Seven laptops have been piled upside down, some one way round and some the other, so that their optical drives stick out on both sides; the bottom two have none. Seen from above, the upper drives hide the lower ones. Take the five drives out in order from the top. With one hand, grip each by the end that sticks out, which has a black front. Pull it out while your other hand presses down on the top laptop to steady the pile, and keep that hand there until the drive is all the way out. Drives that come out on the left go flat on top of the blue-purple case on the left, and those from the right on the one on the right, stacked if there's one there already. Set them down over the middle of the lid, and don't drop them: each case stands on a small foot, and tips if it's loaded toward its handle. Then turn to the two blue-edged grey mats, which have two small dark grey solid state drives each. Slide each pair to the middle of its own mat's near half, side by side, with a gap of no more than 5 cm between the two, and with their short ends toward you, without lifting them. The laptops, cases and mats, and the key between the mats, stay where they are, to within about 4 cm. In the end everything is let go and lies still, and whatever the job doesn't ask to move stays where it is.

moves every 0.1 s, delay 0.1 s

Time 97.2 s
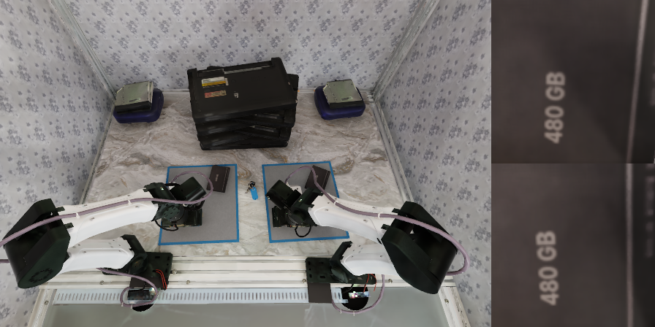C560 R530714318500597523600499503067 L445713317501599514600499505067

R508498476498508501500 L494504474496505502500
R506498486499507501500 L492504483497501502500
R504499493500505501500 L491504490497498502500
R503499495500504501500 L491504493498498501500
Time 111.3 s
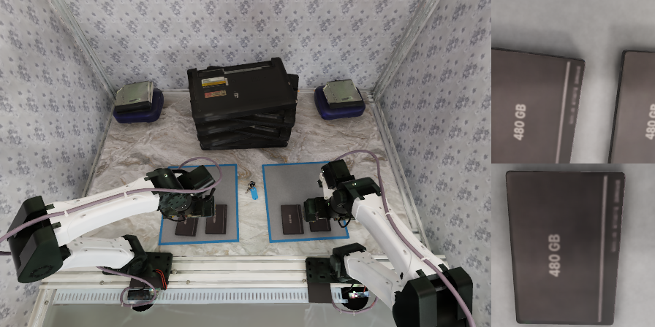C560 R556700318499599515600501505092 L451697322501598518600497506093

R505479527513502500500 L473491523510506503500
R507478530515502500500 L470491525510506504500
R508476534517503500500 L463490530512505503500
R506478532516503500500 L474490525510506503500
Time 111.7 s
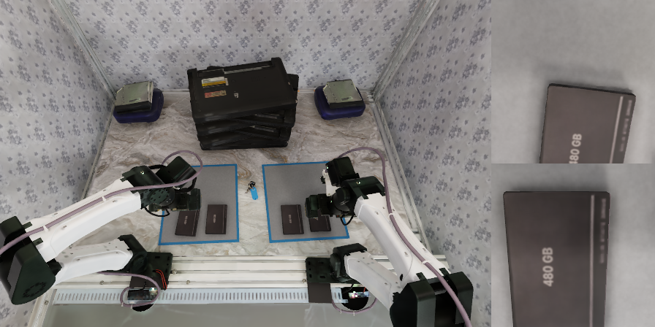C560 R557698320499598519600501503092 L441694327501597525600497506093

R505476535517502500500 L475490525511507503500
R507475537518503500500 L473490527511507503500
R508473539519503500500 L468488531512506502500
R507475536518503500500 L479488528511507501500
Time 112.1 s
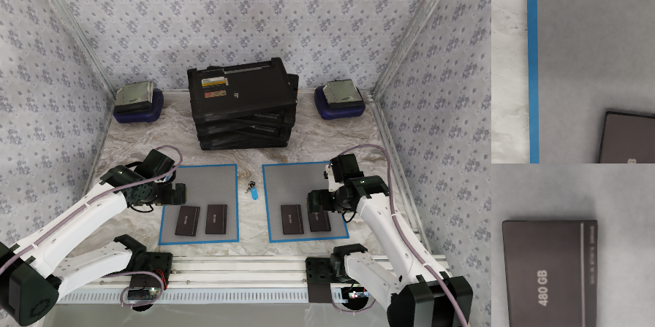C560 R559696324499597525600501502092 L430692331499595530600500506093

R505475534518502500500 L486489528511509500500
R505475533517502500500 L489490526510509500500
R505475532517502500500 L488490527511507499500
R505475531516502500500 L491489526511506499500
